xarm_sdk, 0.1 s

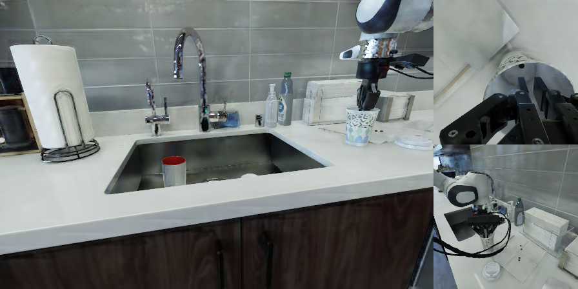R 487 -162 87, 0 1 -100, -67 74 1, 15. Camera 123 531 231, 85 -43 -32, -46 -89 -4
arm.set_servo_cartesian([486.6, -161.8, 87.5, 179.4, 0.6, -137.8])
arm.set_gripper_position(143)

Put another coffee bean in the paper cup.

arm.set_servo_cartesian([489.7, -164.0, 93.4, 180.1, -0.1, -138.8])
arm.set_gripper_position(216)
